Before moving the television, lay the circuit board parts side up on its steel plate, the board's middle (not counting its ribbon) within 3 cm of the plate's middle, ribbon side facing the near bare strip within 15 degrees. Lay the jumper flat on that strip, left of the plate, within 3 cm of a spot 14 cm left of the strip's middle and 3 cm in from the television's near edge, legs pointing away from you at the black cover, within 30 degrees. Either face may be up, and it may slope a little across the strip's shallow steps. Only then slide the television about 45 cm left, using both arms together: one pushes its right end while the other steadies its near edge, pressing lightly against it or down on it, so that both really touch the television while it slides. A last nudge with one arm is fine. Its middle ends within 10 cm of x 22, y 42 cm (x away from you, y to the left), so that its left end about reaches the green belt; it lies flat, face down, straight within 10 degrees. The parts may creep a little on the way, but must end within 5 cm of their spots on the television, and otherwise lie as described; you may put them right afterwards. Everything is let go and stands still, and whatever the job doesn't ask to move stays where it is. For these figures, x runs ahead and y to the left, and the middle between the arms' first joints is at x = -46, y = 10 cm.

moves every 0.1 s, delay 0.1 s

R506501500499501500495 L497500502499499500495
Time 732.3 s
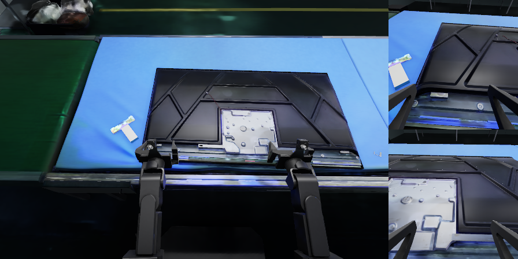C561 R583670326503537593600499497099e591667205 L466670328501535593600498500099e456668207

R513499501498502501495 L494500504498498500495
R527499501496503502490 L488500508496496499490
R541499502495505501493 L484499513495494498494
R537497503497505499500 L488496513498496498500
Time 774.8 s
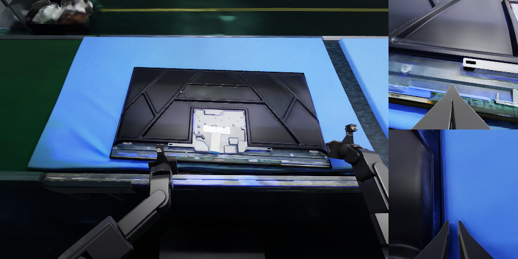C561 R642695334499579561599510489012e638640228 L469690324494557582600499508000e420649235

R448499504502492503500e484515500 L482507495
R452498504502492503500e485514500 L486506495
R460498503502494504500 L492506496
R467498503502494503500 L498506496
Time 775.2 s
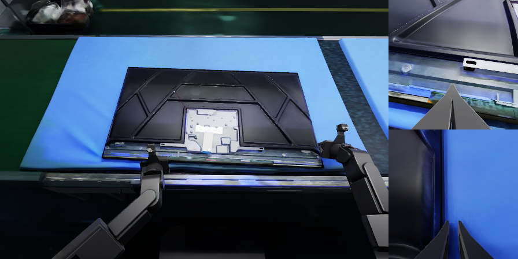C561 R633695334498579561599510491012e635643228 L460690324492557582600500509000e415647233

R485499502502496502500 L503506496
R498500501501497501500 L503506496
R510501499500499500500 L503506496
R523502497499501499500 L503506496
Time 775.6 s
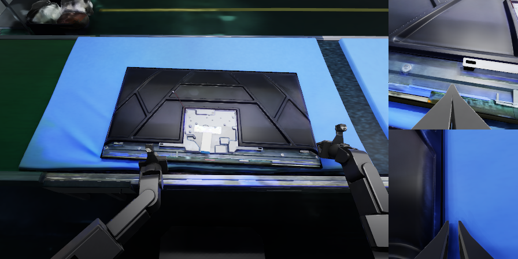C561 R632695334496578562599511492012e635644228 L459690324492557582600500509000e415646232

R522502496 L503506496
R522501496498502498500 L503506496
R523497495498502498500 L502505496
R525494494498502497500 L502505496
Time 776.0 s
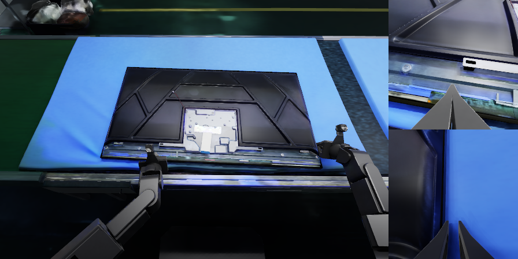C561 R632695334494578563599513494013e635643228 L459690324492556582600500509000e415646232

R525490501498500498500 L502505496
R525485508498497499500 L502505496
R523486521499494500500 L502505496
R520488527499492501500 L502505496
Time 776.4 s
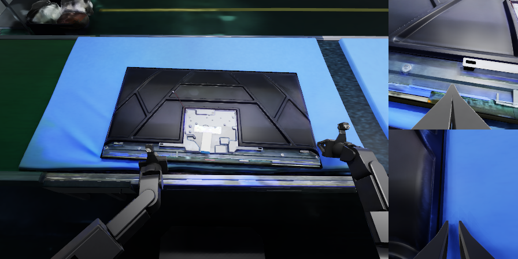C561 R634693336488579561599515499013e636641231 L459690324492556582600500509000e415646232

R520495520498495501500 L502505496
R522500513497498500500 L502505496
R518502510497497500500 L502505496
R516501510497498500500 L501505496
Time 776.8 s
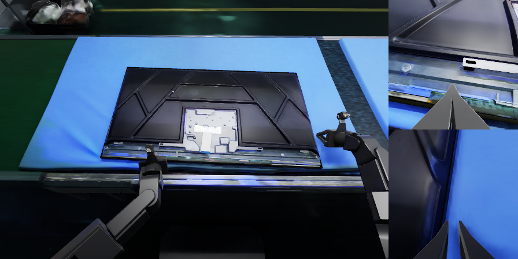C561 R634692345479579558598520509013e637636242 L459690324492556582600500509000e415646232

R516497510499499500500 L501505496
R512499505 L502505496
R510504500498500499500 L502505496
R506506499 L502505496
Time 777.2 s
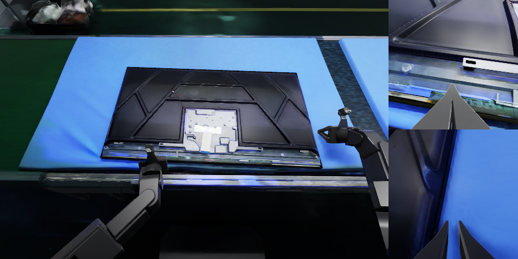C561 R636692348476579556597521512013e637633248 L459690324492556582600500509000e415646232

R505506500 L502505496
R505505499 L502505496
R506504497 L502505496
R508501498 L502505496
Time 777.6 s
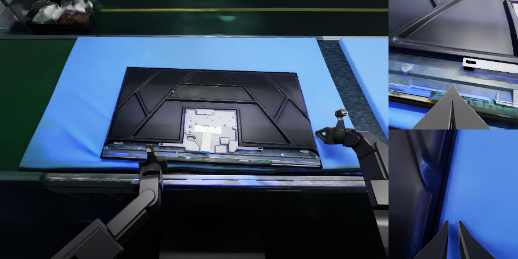C561 R635694349475579556597522512013e636633249 L459690324492556582600500509000e415646232

R508501498 L502505496
R508501497 L502505496
R508500498 L502505496
R508499498 L502505496
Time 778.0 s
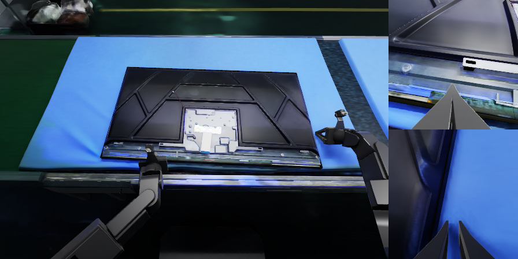C561 R635695348475579556597521512013e636633249 L459690324492556582600500509000e415646232

R508499498 L502505496
R508499498 L501505496
R508499498 L502505496
R507499498 L502505496
R506500498 L502505496
R505500498 L502505496
R506500498 L502505496
R505500498 L502505496
R505500499 L502505496
R504500499 L502505496
R502500499 L502505496
R502500500 L502505496
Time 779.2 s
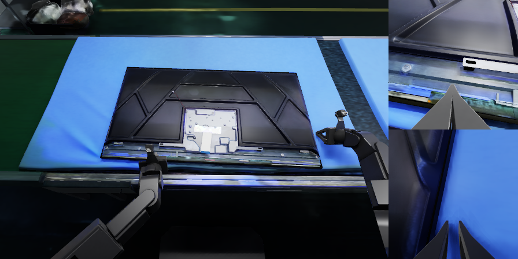C561 R636695348476579556597521512013e636633249 L459690324492556582600500509000e415646232

L501505496
L501505496
L502505496
R496500500 L502505496
R492500500 L501505497
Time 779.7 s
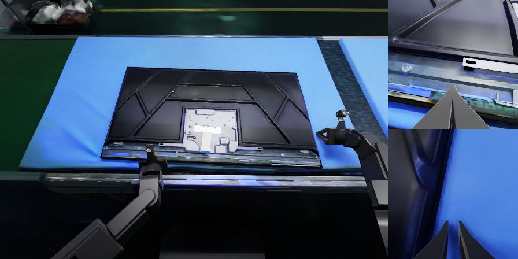C561 R637695348476580556597521512013e636633249 L459690324492556582600500509000e415646232

R488499501 L501504498
R484499501 L501504498
R481500501 L501504498
R481500501 L501504499
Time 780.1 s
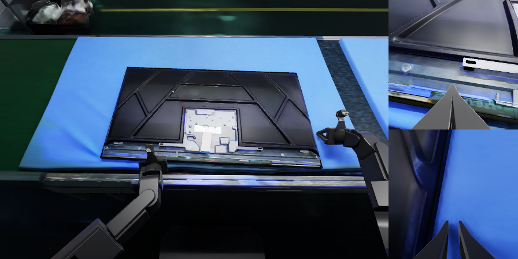C561 R637695348478580556598519510013e636633248 L459690324492556582600500509000e415646232

R474500502501497502500 L501504499
R467500504502496503500 L501504499
R459500506503495505500 L500503499
R456500507503494505500 L500503498
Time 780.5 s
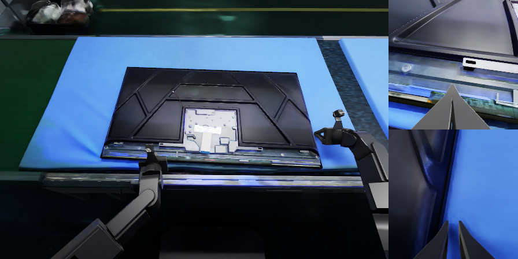C561 R633694348478580556598519511013e636634247 L459690324492557582600500509000e414646232

R457500506503493505500 L501503499
R450499507503492506500 L501503499
R450499507503492506500 L501503499
R449498508503492506500 L501503499
R447499508503492506500 L501503499
R446498508504492507500 L501503499
R444498508504492507500 L501503499
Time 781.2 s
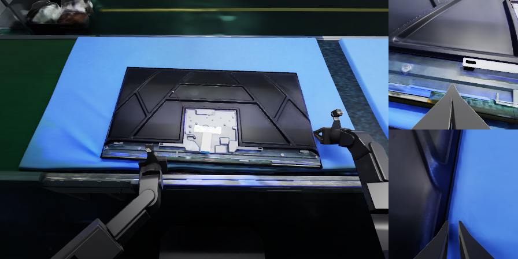C561 R632694348478580555598519511013e635635247 L459690324492557582600500509000e414646232

R442499507503492507500 L501503499
R439498508503492507500 L499503499
R438498508504491507500 L498503499
R436498508504490507500 L496503499
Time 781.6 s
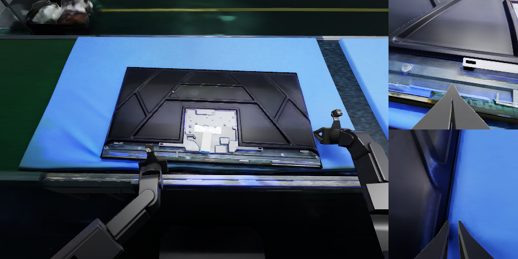C561 R632694348480581556598518509012e635635247 L459690324493557582600500509000e414646232

R434498508504490507500 L494503499
R432498508504490507500 L492503499
R431498508504490508500 L491504499
R430498508504490508500 L490503499
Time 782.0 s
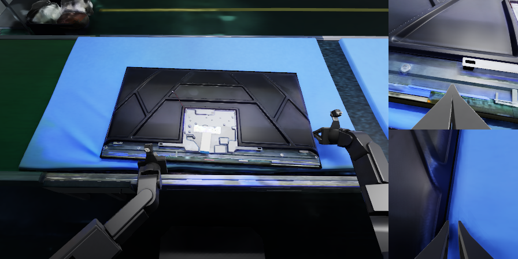C561 R631694348481581556598518509012e635636246 L459690324494557582600499508000e413645232

R430498508504490508500 L489503499
R429498508504490508500 L489503499
R429498508504490508500 L488503500
R430498508504490508500 L489503500
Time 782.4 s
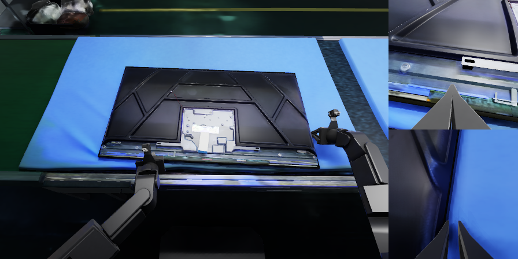C561 R629694348481581556598518508012e634637246 L457690324494557582600499508000e412644231

R430498508504489508500 L489503500
R430498508504490508500 L489503500
R430498507504490508500 L488503500
R430498507504490508500 L488503501
